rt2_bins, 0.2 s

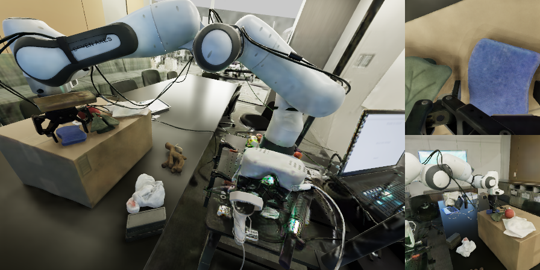R 744 256 270, -3 -1 -100, 30 95 -2, 87. Camera 195 564 627, 17 -84 -52, -95 -29 15

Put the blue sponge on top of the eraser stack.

0 126 128 132 129 129 128 12
